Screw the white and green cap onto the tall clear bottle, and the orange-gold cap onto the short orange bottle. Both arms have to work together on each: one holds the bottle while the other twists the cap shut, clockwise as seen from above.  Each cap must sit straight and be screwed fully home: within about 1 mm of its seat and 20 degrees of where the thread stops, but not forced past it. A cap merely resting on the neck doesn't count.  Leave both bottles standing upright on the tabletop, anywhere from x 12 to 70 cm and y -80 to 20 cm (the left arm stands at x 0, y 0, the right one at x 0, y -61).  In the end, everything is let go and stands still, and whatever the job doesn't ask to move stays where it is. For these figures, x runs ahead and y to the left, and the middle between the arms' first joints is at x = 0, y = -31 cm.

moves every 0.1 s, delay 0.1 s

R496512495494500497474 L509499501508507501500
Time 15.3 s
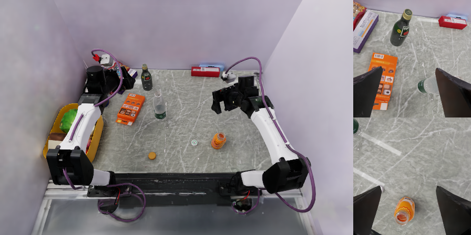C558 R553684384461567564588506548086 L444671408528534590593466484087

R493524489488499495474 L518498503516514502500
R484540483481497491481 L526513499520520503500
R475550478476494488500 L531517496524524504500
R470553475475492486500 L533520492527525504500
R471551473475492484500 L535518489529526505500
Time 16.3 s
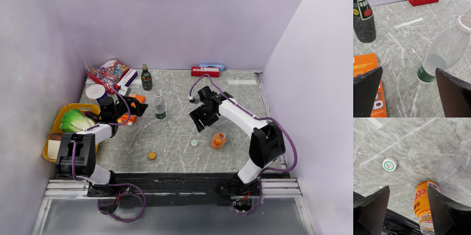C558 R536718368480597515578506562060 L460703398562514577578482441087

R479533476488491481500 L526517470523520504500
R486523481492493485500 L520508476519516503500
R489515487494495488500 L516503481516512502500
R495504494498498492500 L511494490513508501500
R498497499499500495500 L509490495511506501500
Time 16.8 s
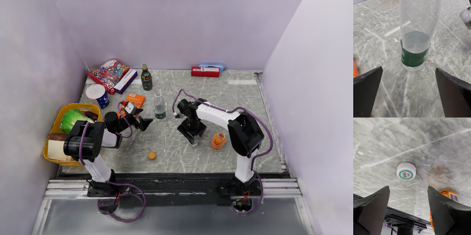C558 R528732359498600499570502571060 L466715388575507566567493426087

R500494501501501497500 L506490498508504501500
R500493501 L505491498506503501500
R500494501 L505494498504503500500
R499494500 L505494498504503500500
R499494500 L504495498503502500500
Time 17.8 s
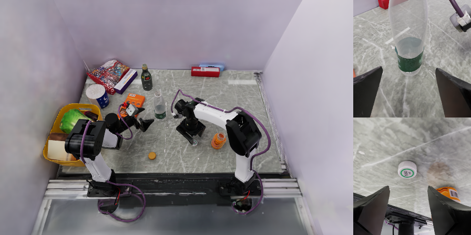C558 R528731359501600499571499571060 L468713387577502563563499423087

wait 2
R498505501500499501492 L504502508500498500500
R496509502501499502492 L508504516500496500500
R497516500501499502494 L519506525500497500500
R498522498 L527505535500497500500
R502526495 L529500538502497500500
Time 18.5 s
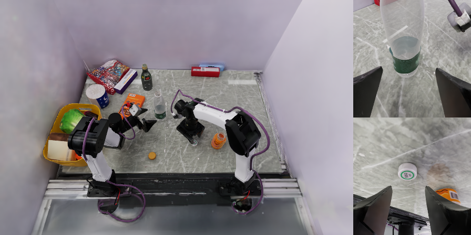C558 R527732359501600500571499571053 L473715389579503562562498421087

R504527493498500499500 L529499535502497500500
R504522494 L521501528500496500500
R503518496 L515503523499496500500
R503513496 L506503517499496500500
R503510495 L501502513499496500500
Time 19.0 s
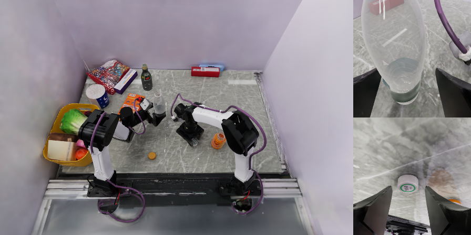C558 R527738359501600500570499571053 L484715397580501560560500420087

R503508495 L499501511499496500500
R504508494 L499500510499497500500
R504507494 L499500510499497500500
R504507494 L499500510
R503506495 L499500508
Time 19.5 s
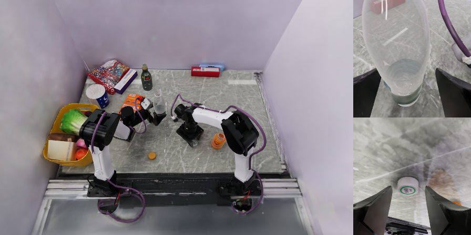C558 R527739358501600500571499571053 L484716398579502561561500421087

R501503498 L499502505
L499502502
hold
hold
hold
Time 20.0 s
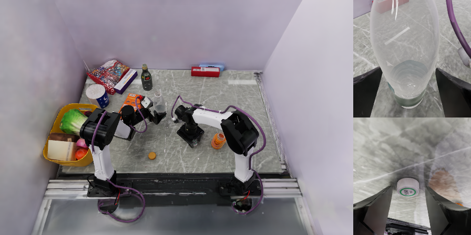C558 R528740358501600500571499571053 L483716400578503563563499422087

hold
R500500499499500500466 L501499500501500499460
R501500499499500500466 L500499500501500500460
R501500499499500500475 L501499500501500500460
R501500499500500500489 L501498499501500500483
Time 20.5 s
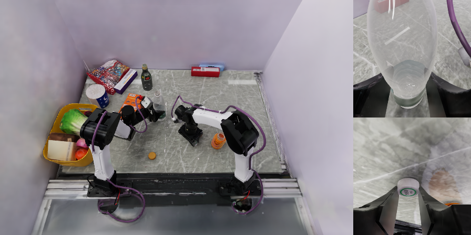C558 R528740358501600500571499571031 L483716400578503563563499422051

R501500499500500500489 L501498499501500500484
R501500499500500499489 L500498499501500499484
L500498500501500500484
R503483497499500499490 L498494502501499502490
R505467494498500498490 L497492504500498504490
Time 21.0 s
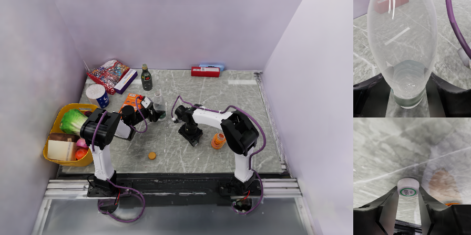C558 R528740358501600499571500571031 L484716400578502563563500422051

R504441495502500502490 L501479509506496507490
R498417501509500508490 L505465513512495509490
R495401502516500514490 L513467512517495512490
R497395500518500517490 L517476510519495513490
R494401503516500515490 L518492501517494515490
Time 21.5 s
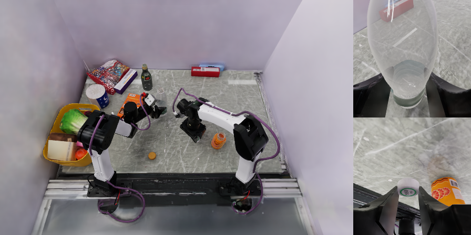C558 R529721357497600505571499571031 L487710403576502565565512425051

R489408507513500513490 L518502494516494515490
R477416520511500511490 L516505486515494515490
R470422528511500510490 L514508480514495515490
R462434537510500509490 L509511475511495513490
R458447541510500509490 L507510474510496512490
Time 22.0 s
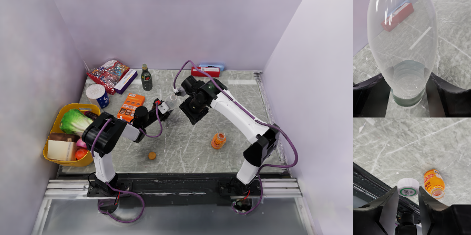C558 R521687364479595524571498571031 L497710398574503567562535430051

R467468532507500506490 L503505479508497508490
R476483522505500505490 L500500484507498506490
R490492508502500502490 L497495491506498503490
R495491503502500502490 L495493496505498501490
R496489502503500503490 L495492497504499500490
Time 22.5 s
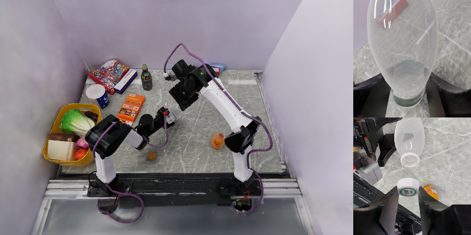C558 R511680375475593528571497571031 L500715391573506568559545432051

R496488502504500504490 L495492497503499500490
R495489503504500504490 L495494496
R495489503504500504490 L495494496
R495489503504500504490 L496493497
R496489503504500504490 L498492499
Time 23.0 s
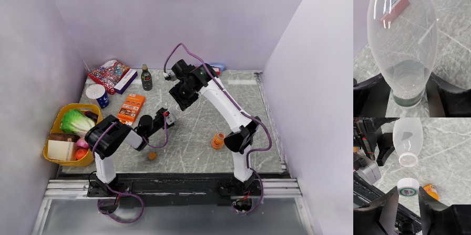C558 R511679375475593528571498571031 L499715390573506568559546434051

R496491503503500503490 L499494500
R498493502502500502490
R499495501
hold
R501502499
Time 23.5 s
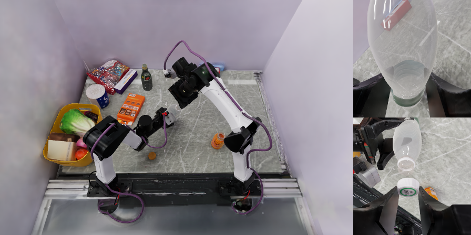C558 R509676376472591531571497571031 L499712390573504569559547435051

R500502499
R500502499
R501502499
R501502500
hold
R501502500
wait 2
R497506501500501500507
R492510503501502501500
R491514503
R491511504502501502500
R494505505503501502500
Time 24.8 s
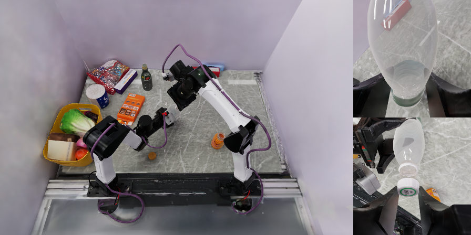C558 R508682376474592529571498570031 L499713390573504569559547435051

R496500506504501503500
R497501505504501502500 L501498501
R498503504503501502500 L501498501
R497504503 L501498501
R498503502 L501498501
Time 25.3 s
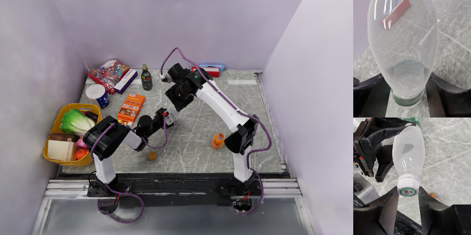C558 R506686378473591531572498570031 L499713390573505569559547434051

R498505503501501501500 L502496501
R497508503 L502496501
R497509503499503500500 L502496501
R497511502498505501500 L501496501
R497509501496509503500 L502494501
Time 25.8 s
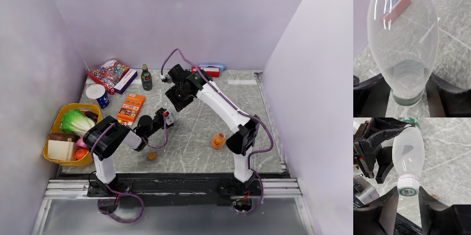C558 R506686378472591532572498569031 L498714390572506569559547434051

R497509501495513504500 L502494500
R497507501494517506500 L503492500503501498490
R498506502493521507500 L503493500503501498490
R498505503491525509500 L502492501503501498490
R499505503490528510500 L502493501502501498490
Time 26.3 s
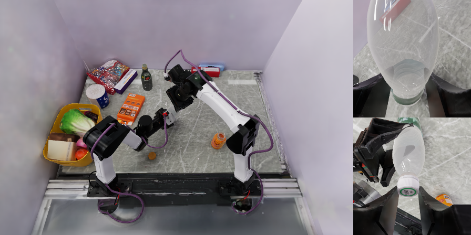C558 R505687378473591532583505556031 L498715390572507569559547434051

R498503502488533512500 L502493501502501498490
R498502501487537514500 L502494500
R498501502485544517500 L502495500
R498500502483549519500 L503496500
R499499504481556522500 L502497500
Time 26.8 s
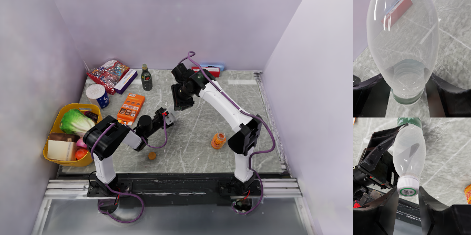C558 R504686378472590532596523518031 L498713390572505570560547435051

R499499505479560523500 L502499500
R500501505479562524500
R502501505479563524500
R503502505481557521500
R504503505482552518500
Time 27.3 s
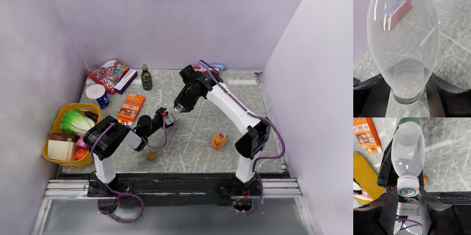C558 R505685377471590532576542451031 L499712390573503568559547435051

R504505504486541514500 L499502501
R505507502488532510500 L498503501
R505507503492522506500 L498503502
R505506505494515503500 L497503502
R505507505496510500500 L497504502
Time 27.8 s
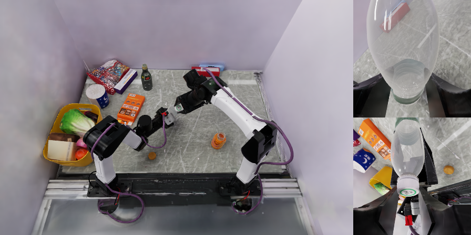C558 R505685376469590531545543422031 L500712390574503567559546433051

R506507505497507499500 L497504501
R506507504498506499500 L497504501
R506508504498505498500 L498505501
R506507504498504498500 L498504500
R506506503499503498500 L499503500
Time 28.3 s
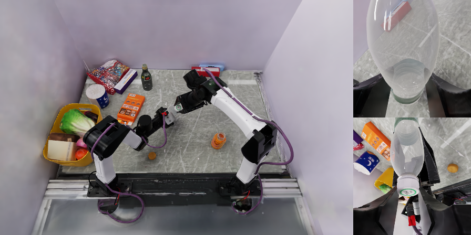C558 R504685377469590531540542419031 L499712390573503568559547434051

R506506503499502498500 L499503499
R506506502 L500503499
R505504501
R504503501
R504502501
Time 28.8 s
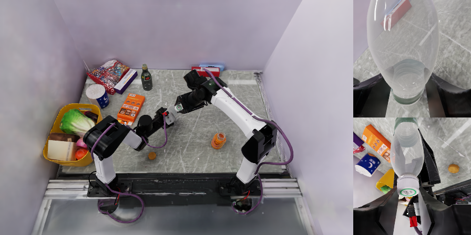C558 R505686377470590531538541417031 L499713390573504569559547435051

R503502500
R503502500
R502502500
R502502500
R502502499
R502502499
R501502499
hold
R500501500500500499520
R500501500500500499520
R499500499500499500515
R493496499501498503500 L499505499
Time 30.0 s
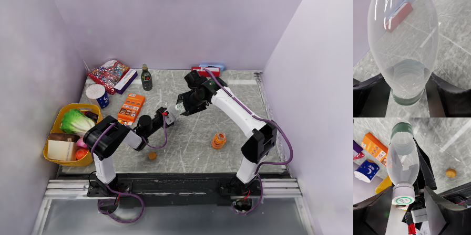C558 R508688378475592531538539416050 L499711391573502569560548436051

R491494498501497504500 L499508499497500502490
R491494498501497504500 L499508499497500502490
R492494499501498504500 L499508499497500502490
R499483490502491501500 L499508499497500502490
R507472480503485498500 L499507499
R516476466504474493500 L496505494494501498490
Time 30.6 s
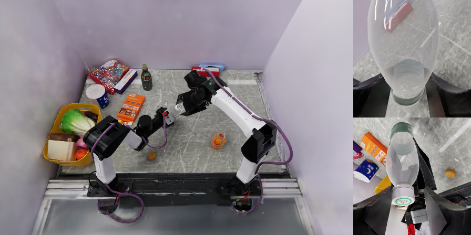C558 R508688377474592531540539417050 L499712390573502569560547435051

R523480454506465489500 L494504489490501494490
R526495446506458487500 L488501483486500490490
R526506439505454484500 L482499478483499488490
R522520435503451481500 L477497484479495485490
R520531433500449478500 L474495494477491483490
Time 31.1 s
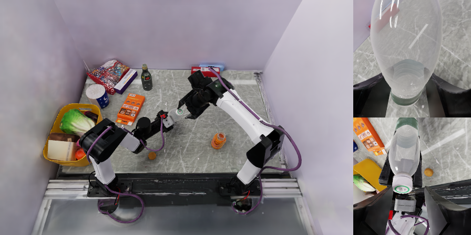C558 R510683370469589532569544443051 L501713382579506561554539426051

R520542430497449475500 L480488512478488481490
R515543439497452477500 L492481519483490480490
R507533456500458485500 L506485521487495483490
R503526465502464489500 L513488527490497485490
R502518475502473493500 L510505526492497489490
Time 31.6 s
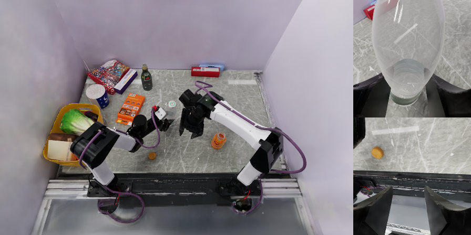C558 R514698348480597513597521490050 L498709384575505566565511425051

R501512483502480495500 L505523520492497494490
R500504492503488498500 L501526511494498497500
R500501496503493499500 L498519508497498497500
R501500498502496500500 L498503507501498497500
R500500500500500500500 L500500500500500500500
